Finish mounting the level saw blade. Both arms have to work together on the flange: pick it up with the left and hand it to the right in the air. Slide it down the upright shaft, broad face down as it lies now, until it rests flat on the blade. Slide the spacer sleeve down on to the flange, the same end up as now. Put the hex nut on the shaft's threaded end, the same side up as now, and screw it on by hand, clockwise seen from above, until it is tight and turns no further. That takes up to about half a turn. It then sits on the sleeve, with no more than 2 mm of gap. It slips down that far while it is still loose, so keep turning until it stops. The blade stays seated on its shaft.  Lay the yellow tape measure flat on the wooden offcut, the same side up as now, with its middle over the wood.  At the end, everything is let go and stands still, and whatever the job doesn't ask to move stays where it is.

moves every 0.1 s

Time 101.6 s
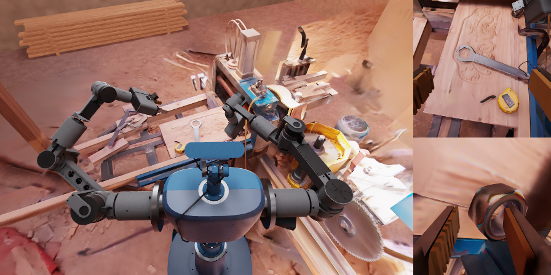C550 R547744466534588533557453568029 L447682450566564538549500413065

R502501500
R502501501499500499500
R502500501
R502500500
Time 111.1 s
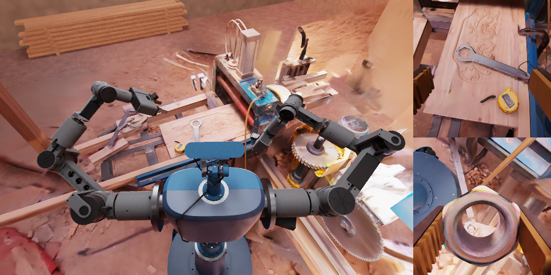C550 R561720418479596519555496584041 L447682450566564538549500413065

R566498507
R565497512
R564496516
R564495518
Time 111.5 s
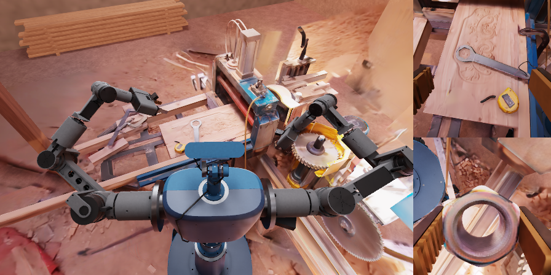C550 R589718424478596519555496584041 L447682450566564538549500413065

R563495520
R563495520
R562495520500500501490
R562495520
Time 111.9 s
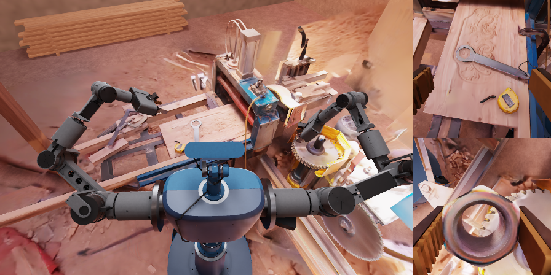C550 R617716433478596519554496584041 L447682450566564538549500413065

R562495520
R562495520
R557500519
R552506518
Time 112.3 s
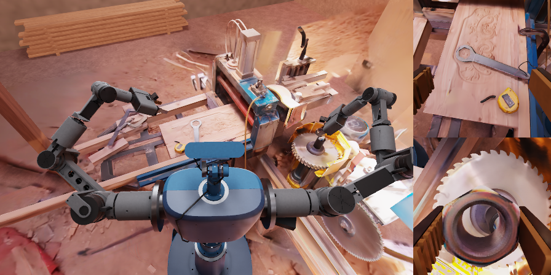C550 R644715442477595519555496583041 L447682450566564538549500413065

R534513512
R516519506
R506512503
R502503501
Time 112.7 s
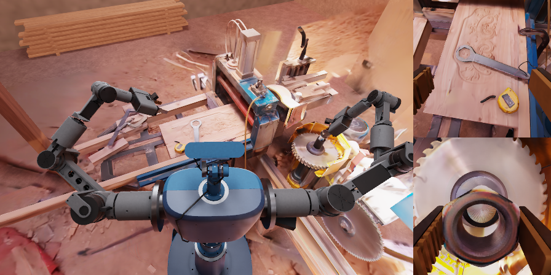C550 R651721444478596518556497583041 L447682450566564538549500413065

hold
hold
hold
R497504502
R495508503
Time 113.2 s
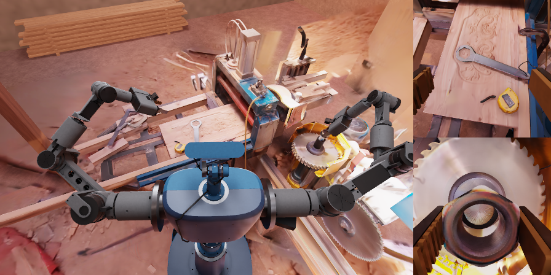C550 R651722445478596519555497583042 L447682450566564538549500413065

R497506502
hold
hold
hold
R500502499
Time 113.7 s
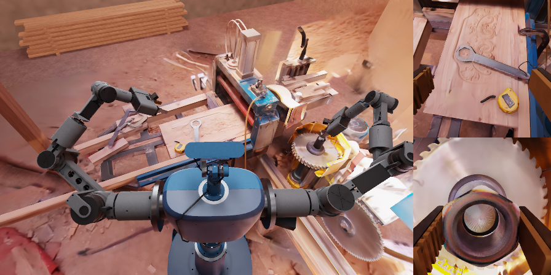C550 R650723445478596519555497583042 L447682450566564538549500413065

R500505499
R500507500
R500508500
R500504500500500500514
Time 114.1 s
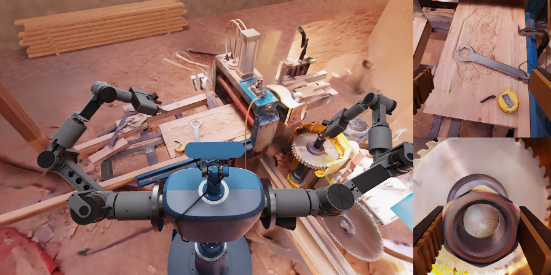C550 R650725445478596519555497583044 L447682450566564538549500413065

R500501500500500500509
hold
hold
hold
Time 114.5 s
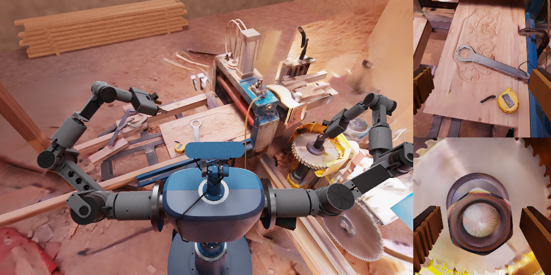C550 R650725445478596519555497583051 L447682450566564538549500413065

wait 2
R501501499495500493500
R503502499489500487500
R502502500487500485500
R501502500487500485500
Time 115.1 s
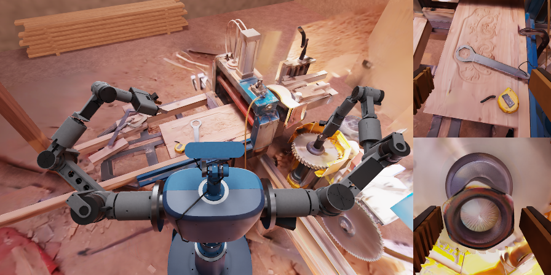C550 R651727444496600503555500583051 L447682450566564538549500413065

R499501500493499492500
hold
hold
hold
R501502500500493500500
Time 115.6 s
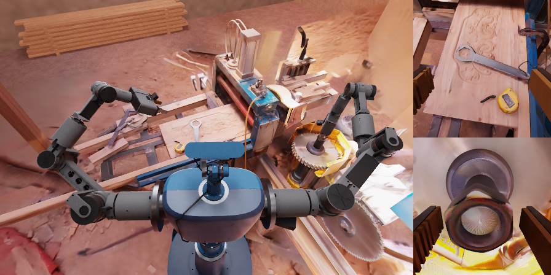C550 R650727445500600500552500585051 L447682450566564538549500413065

R501505500500485500500
R501503500500491500460
R500501500500499500460
R500500500500500500460
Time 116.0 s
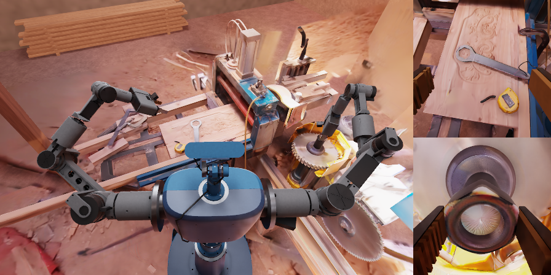C550 R651728444500600499543501590041 L447682450566564538549500413065

R500500500500500500461
R500500500500500500461
R500500501501509500490
R500500501501519500490
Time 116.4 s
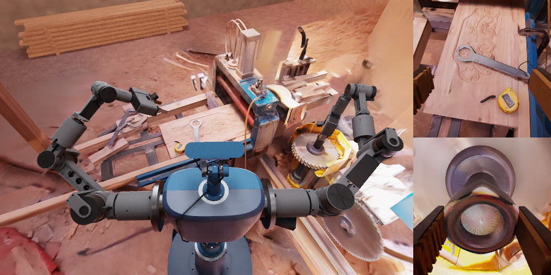C550 R651728444500600500552500585041 L447682450566564538549500413065

R500500500500520500490
R500500500500519500490
R500500500500520500490
R500500500500520500490
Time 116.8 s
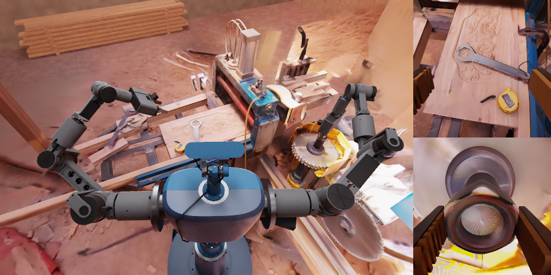C550 R651728444500600500577500564041 L447682450566564538549500413065

R500500500500520500490
R500500500500520500490
R500500500500519500490
R500500500500519500490
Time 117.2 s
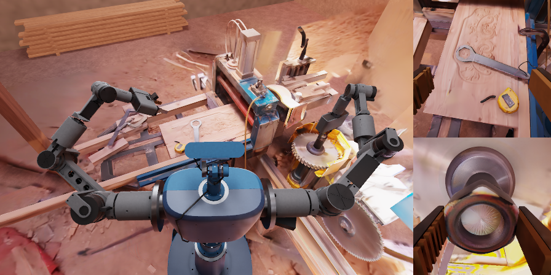C550 R651728444500600500593500538041 L447682450566564538549500413065

R500500500500520500490
R500500500500520500490
R500500500500520500490
R500500500500520500490
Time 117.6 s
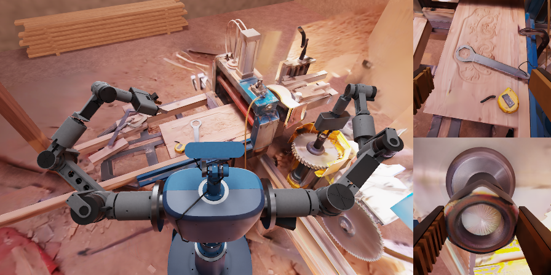C550 R651728444500600500600500507041 L447682450566564538549500413065

R501500500500520500490
R500500500500520500490
R500500500500520500490
R500500500500500500490
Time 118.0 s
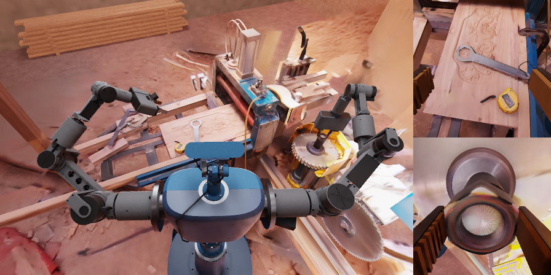C550 R651728444500600500599500487041 L447682450566564538549500413065

R500500500500500500490
hold
hold
R500500500500502500517 L505511496499503503500
R500500499500502500517 L509523492498506505500
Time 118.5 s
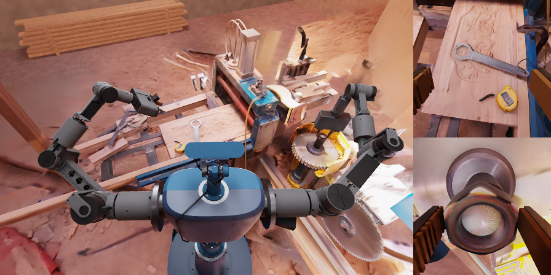C550 R651728444500600500599500484054 L449685449566566535547501412065

R500500499500499500509 L512534489498508507500
L514541486497509508500
R500493500 L516543485497510509500
R500485500 L516543485497510509500
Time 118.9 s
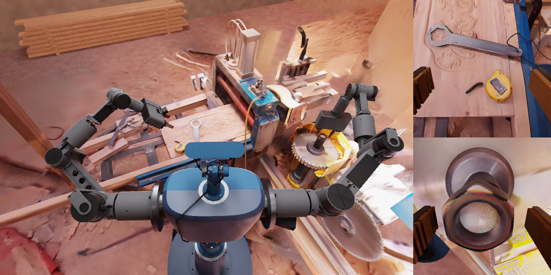C550 R651726444500600500599500484058 L455702443561576523534502406065

R500478498 L515543485497510509500
R497473497 L515543485497510509500
R494474489 L515543486497510508500
R492476481 L514542487497510508500
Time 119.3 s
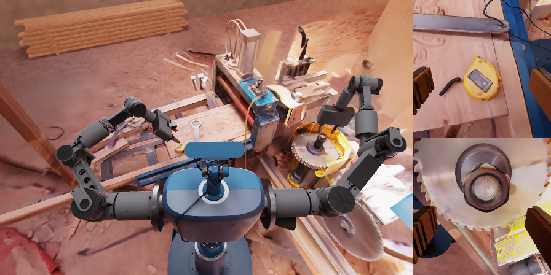C550 R649715441501600500599499485058 L461721437553584511518501402065

R491479476 L511539493498507506500
R490481473 L509536499499504504500
R491485477 L505527503
R493488482 L502519505
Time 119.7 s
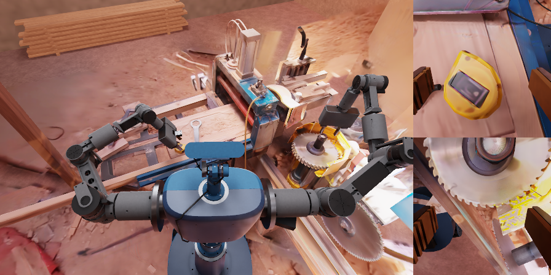C550 R645708431501600500599499485058 L464735436549587506513500401065

R497494491 L500510503
R500499498 L500502500
hold
hold
L499504502
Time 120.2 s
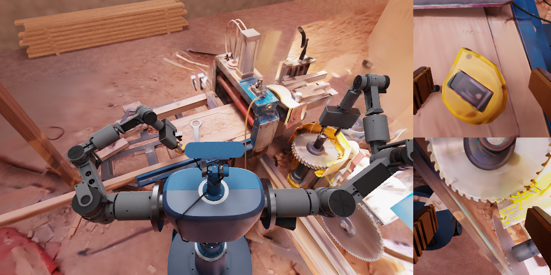C550 R645707430501600500599499485058 L464737437549587506513500401065

L498508503
L498511503
L498513502
L499512501
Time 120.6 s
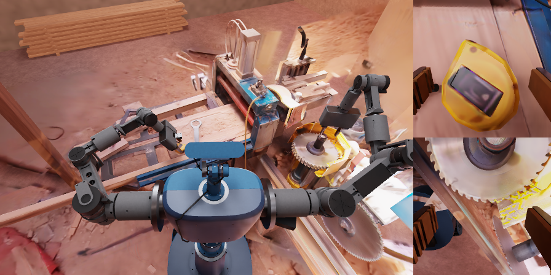C550 R645707430501600500599499485058 L464742438549587506513500401065

L500511500
L500510500
L500508500
L500504500500500500460
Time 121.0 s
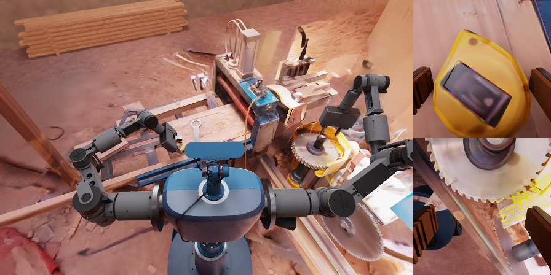C550 R645707429501600500599499485058 L464745438549587507513500401062

L500501500500500500460
L500500500500500500460
L500500500500501500460
L500500500500500500460
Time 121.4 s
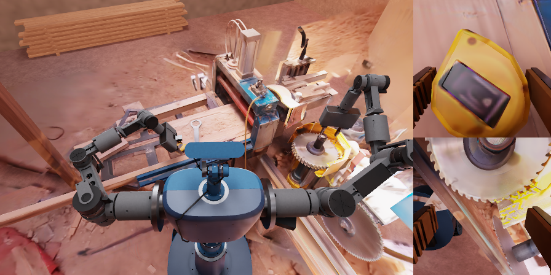C550 R645707429501600500599499485058 L464745438549587507513500401058

hold
hold
hold
hold
L500484500
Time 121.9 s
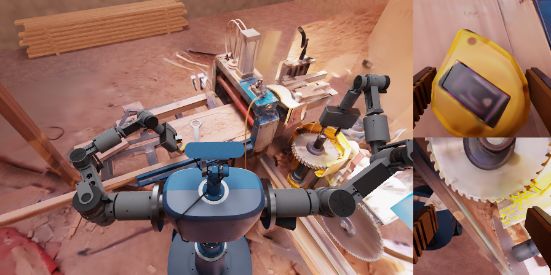C550 R645707429501600500599499485058 L463744438549587506513500401058

L500469500
L500464500
L500464500
L500480501
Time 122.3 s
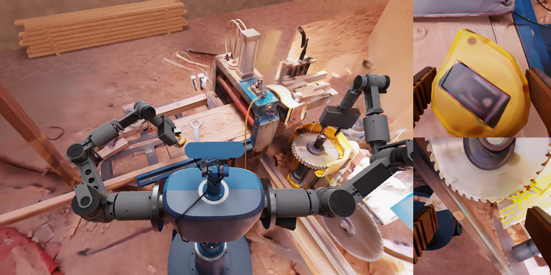C550 R645707429501600500599499485058 L463731438549587507513501401058

L500496500
hold
hold
L485500502500491500490
L470501504500482500490
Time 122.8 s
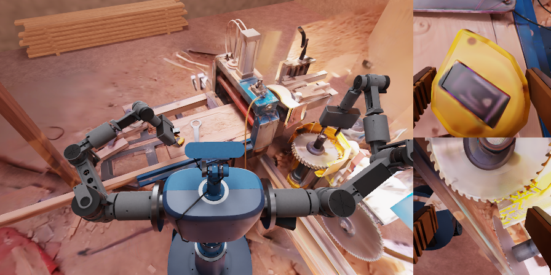C550 R645707429501600500599499485058 L460731438548587510522500402058

L453502506500474500490
L443502506500468500490
L440502506501466500490
L440502506501466500490
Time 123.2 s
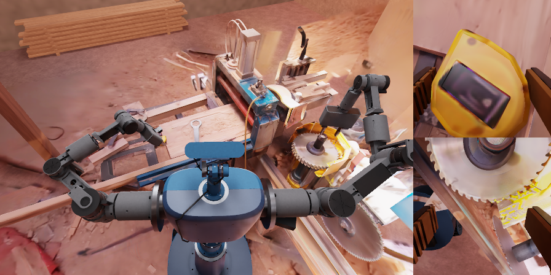C550 R645707429501600500599499485058 L436732441537587532566499425058

L439502506501467500490
L439502506500466500490
L440502505500466500490
L440502505500467501490
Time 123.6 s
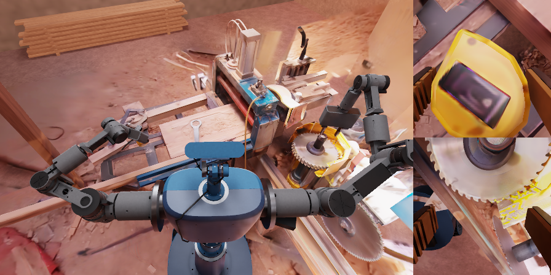C550 R645707429501600500599499485058 L409732443516587547595499468058

L451502504500473501490
L462502503501479501490
L480501501500489500490
L495500500
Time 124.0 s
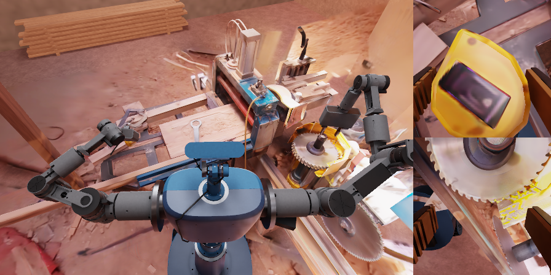C550 R645707429501600500599499485058 L396733444503587549600500493058

hold
hold
hold
L490501508
L480502516
